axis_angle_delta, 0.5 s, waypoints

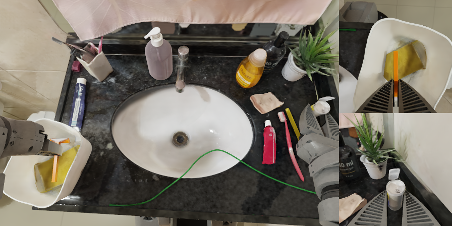R 524 -309 44, 82 -28 -49, -33 -95 0, 31. L 387 336 85, 3 0 -100, -7 100 0, 7. Camera 332 44 550, 33 5 -94, 5 -100 -4

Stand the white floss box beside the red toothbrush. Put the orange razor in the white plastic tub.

right position: 0.1 0.3 -0.8; rotation: -0.48 0.77 0.42 0.2; gripper: 4.5
left position: -0.2 -0.1 -4.2; rotation: -0.13 0.11 -0.98 3.5; gripper: 2.4
